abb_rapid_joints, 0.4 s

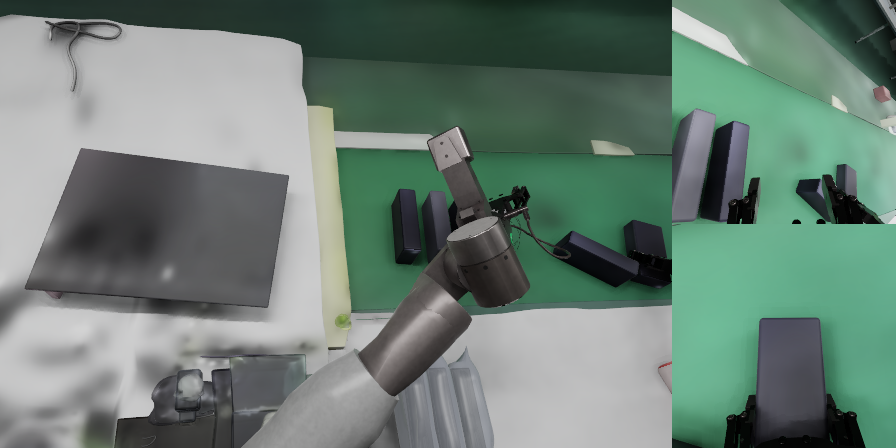R joints -2 54 1 -81 62 42 -14, 471 -563 -16, 60 -20 -78, -32 -95 0, 60. L joints -30 -6 46 -90 -85 17 57, 509 -165 142, 67 -53 -52, 0 -70 71, 58. Camera 149 197 682, 50 -15 -85, -8 -99 13
T_ROB_R: MoveAbsJ [-1.8,54.4,0.7,-80.7,62.1,42.2,-13.6], vmax, fine, tool0;
T_ROB_R: g_MoveTo 60.4;
T_ROB_L: MoveAbsJ [-30.2,-5.9,46.4,-90.4,-84.6,16.7,56.6], vmax, fine, tool0;
T_ROB_L: g_MoveTo 58.1;

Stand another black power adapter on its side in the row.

T_ROB_R: MoveAbsJ [-3.0,56.0,4.2,-84.4,65.0,46.1,-15.7], vmax, fine, tool0;
T_ROB_R: g_MoveTo 20.0;
T_ROB_L: MoveAbsJ [-30.2,-6.0,46.5,-90.4,-84.5,16.7,56.8], vmax, fine, tool0;
